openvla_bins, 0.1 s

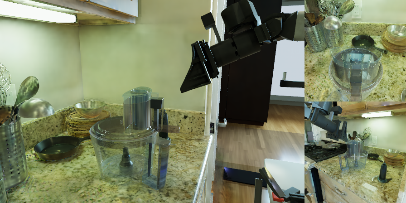R 92 -39 602, -88 34 33, 26 -22 94, 74. Camera 378, 0 -97 -24

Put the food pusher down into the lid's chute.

128 128 128 128 128 128 254
